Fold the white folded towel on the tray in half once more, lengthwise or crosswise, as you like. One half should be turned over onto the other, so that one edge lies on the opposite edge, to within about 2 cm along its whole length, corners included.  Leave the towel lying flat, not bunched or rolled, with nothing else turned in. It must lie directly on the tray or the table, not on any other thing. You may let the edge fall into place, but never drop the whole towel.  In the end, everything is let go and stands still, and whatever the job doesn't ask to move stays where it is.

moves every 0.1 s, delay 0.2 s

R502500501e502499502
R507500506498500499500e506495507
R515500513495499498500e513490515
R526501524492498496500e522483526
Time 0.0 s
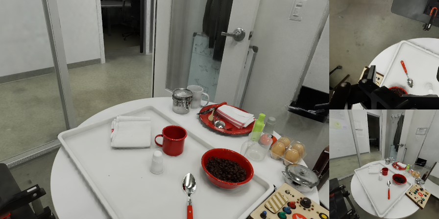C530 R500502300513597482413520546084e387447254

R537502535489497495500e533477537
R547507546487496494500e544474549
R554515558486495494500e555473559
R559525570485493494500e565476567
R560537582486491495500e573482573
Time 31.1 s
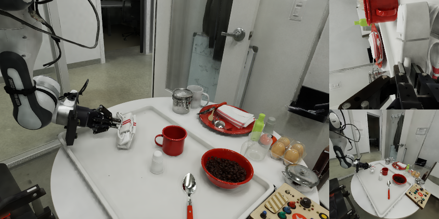C530 R467625432595527514472596506009e416504362

R500497497
R500499497
R500499497
R500500497
R500500498
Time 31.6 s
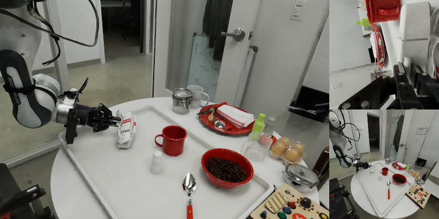C530 R467624432595527514472596506009e415503362

hold
hold
hold
hold
hold
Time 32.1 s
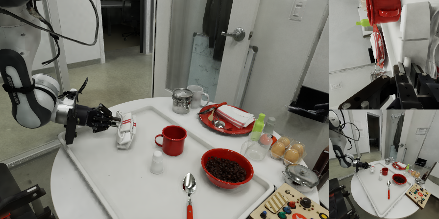C530 R467624431595527514472596506009e416502362

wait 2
R506496501500500502491
R511492502500500504491
R517489503500500504491
R521489503499500503491
R517493502
R516497503499499501491
R514500503500498499491
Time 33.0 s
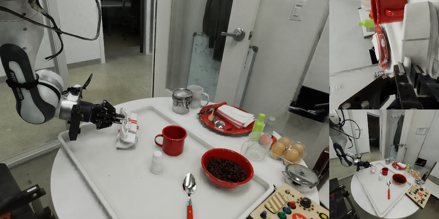C530 R472619432595527513472596507009e417499361

R513502504
R510503505
R509504505500498497491
R509506506501498496491
R510507506501498494491
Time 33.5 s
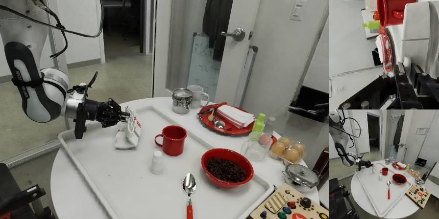C530 R476618432596526512473596507009e418498361

R511507507501498492491
R511507508502498491491
R507507510502498493491
R504507511503498494491
R501506511503498496491
